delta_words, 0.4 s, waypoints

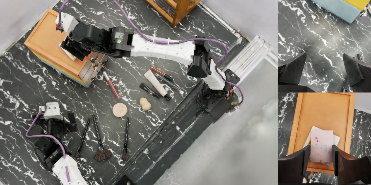R -224 1012 387, -76 56 34, 40 -1 91, 51. L -303 1175 155, -5 54 84, 100 0 6, 89. Camera 1264, 0 98 20, 100 0 0

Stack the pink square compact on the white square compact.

R left 1 up 4 away 1 tipleft 1 close 13 L right 0 tipaway 0 open 1
